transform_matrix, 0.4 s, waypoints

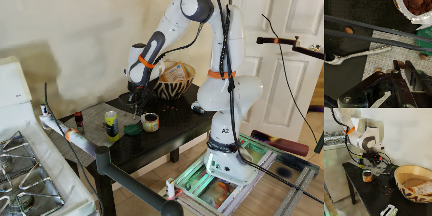R 528 12 87, 14 5 -99, -43 90 -2, 15. Camera -426 849 859, 57 -63 -52, -74 -67 0
matrix: -0.889 -0.435 0.143 0.528 -0.432 0.900 0.050 0.012 -0.151 -0.017 -0.988 0.087; gripper: 0.015

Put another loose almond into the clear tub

matrix: -0.761 -0.649 0.001 0.601 -0.649 0.761 0.001 0.126 -0.001 0.000 -1.000 0.085; gripper: 0.000
